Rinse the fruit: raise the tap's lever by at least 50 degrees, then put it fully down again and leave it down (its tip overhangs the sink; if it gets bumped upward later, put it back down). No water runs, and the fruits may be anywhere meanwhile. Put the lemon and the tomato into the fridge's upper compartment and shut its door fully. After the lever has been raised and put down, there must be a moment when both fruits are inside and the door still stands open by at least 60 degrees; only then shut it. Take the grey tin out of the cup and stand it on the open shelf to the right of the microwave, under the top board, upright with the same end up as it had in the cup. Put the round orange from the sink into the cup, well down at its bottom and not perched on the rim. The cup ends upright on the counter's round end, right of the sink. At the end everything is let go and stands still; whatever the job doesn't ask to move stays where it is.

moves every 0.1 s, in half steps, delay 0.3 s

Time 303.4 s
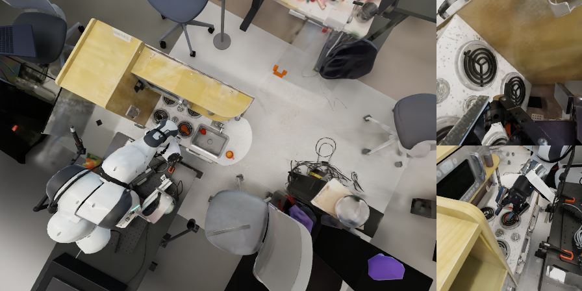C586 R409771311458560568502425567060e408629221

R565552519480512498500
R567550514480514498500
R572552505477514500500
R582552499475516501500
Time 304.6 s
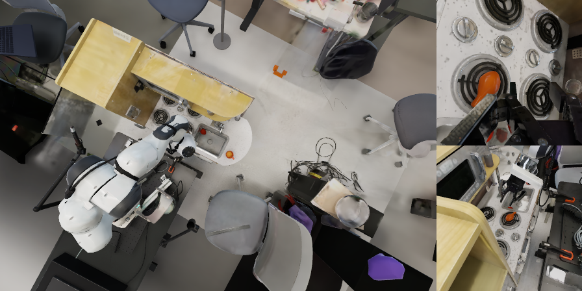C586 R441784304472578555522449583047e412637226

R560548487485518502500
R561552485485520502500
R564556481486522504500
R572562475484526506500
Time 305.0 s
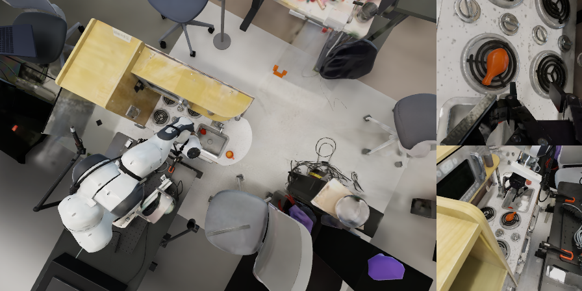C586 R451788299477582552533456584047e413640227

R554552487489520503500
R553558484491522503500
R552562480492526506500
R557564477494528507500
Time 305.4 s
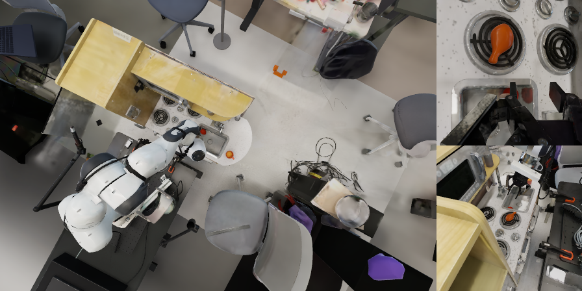C586 R460793294481585550545462581047e416644228

R544552486496522505500
R540552491500520506500
R535550496503520505500
R532548497505520506500
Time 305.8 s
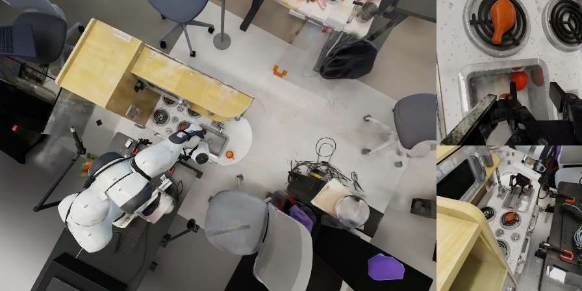C586 R467799288484586548555467577047e419648228

R527546500503518505500
R521544508503514503500
R516542517503510503500
R510540524504506501500
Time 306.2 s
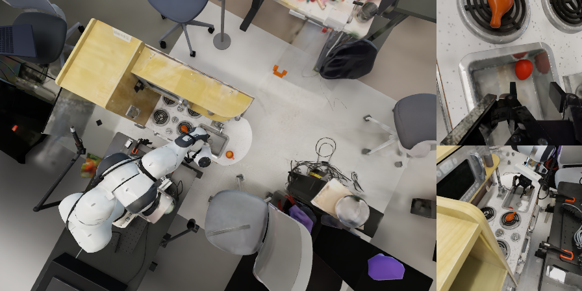C586 R471803284486586550563469571047e421651227

R507540525504506501500
R507538525
R505538526
R505534526
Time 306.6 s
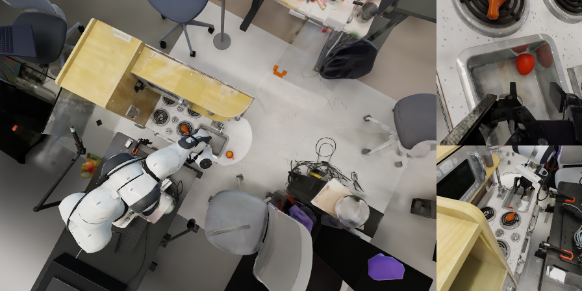C586 R472806284487585551566469569047e423655227

R503528524
R504524522
R504520520
R503518520
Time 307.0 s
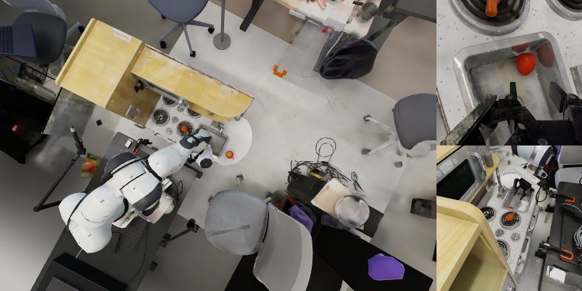C586 R472809285487585551566469568047e424657228

R503518520
R502518515
R501514511
R501510504
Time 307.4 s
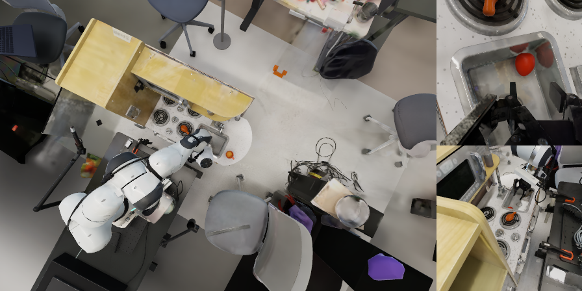C586 R473810286487585552567469567047e424658228

R501504502
hold
R500496500
R499496498
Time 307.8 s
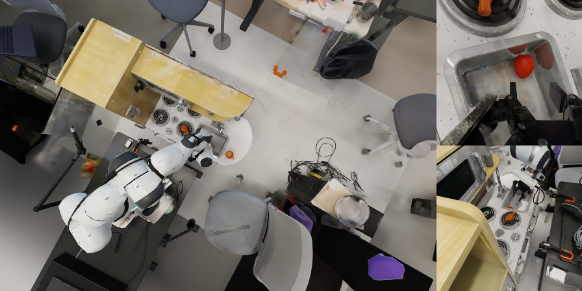C586 R473812288488584552567468567047e424660229

R499496498
R499496496
R499496496
R499496496
R499496496
R499496496
R499496498
R497496497
R496496499
R496496499
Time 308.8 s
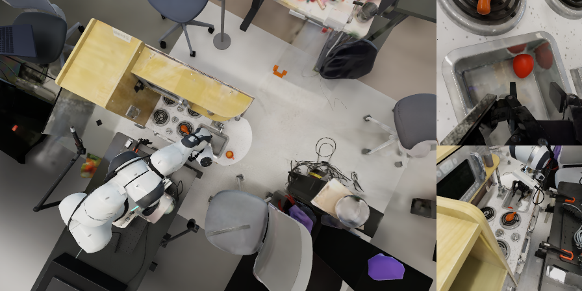C586 R473812288488585552567468567047e424660229

R496496499
R496496499
R496498499
hold
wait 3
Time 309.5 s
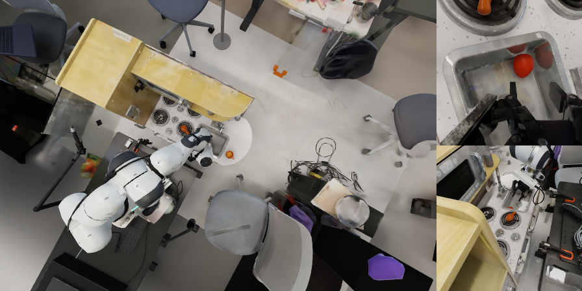C586 R473811288488585552567468567047e424660229

hold
R497520512
R493540525
R491564539
R492584548
R498584548
R505582545
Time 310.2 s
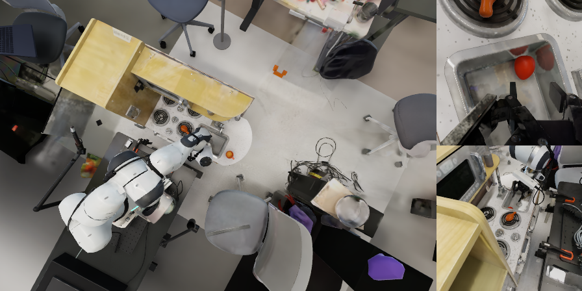C586 R471813289487585552567469568047e424662230

R511574541
R515560536501506498500
R516552532501508498500
R514546529501508498500
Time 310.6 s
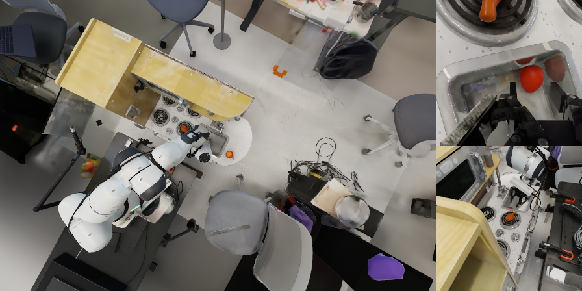C586 R468822294486585551565469569047e424669234

R513542527500508500500
R512536522500508500500
R513536520500508500500
R511536520500506500500
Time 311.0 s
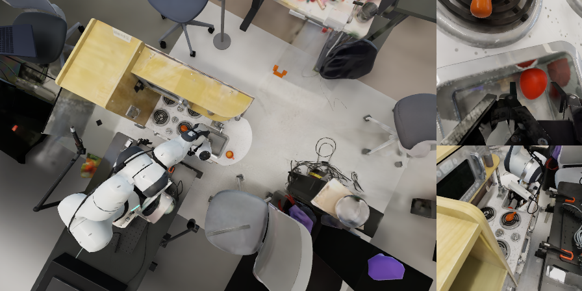C586 R468826297486585551565469569047e424674235

R511536520500506500500
R509538519
R509534517
R509530513
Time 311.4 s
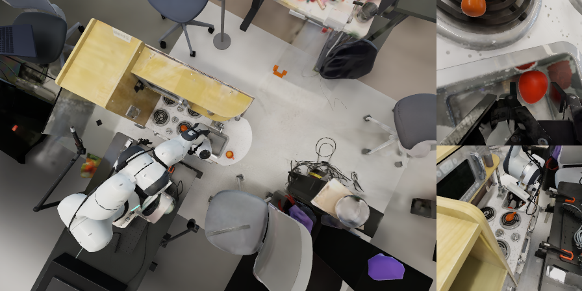C586 R468828298486584552566469569047e423677236

R509526511
R510522509
R510520509498506499500
R510520509498506499500
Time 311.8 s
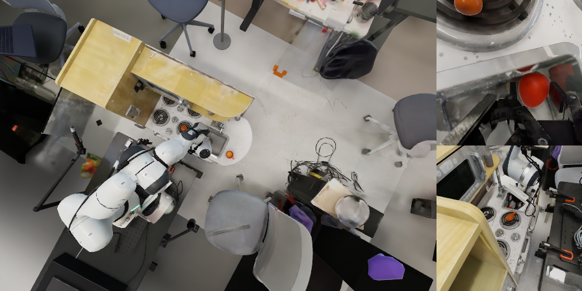C586 R468830299486584552566469568047e423679236

R507518506
R505516506500502500460
R504510501500500500460
R502502501500500500460
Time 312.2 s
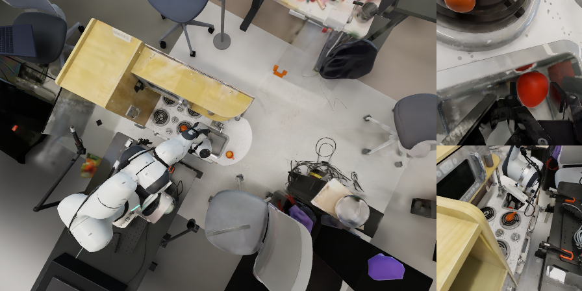C586 R469831300488585552567469567047e423681237

R501502498500498500463
R497502495500498500463
R497502495500498500463
R497502495
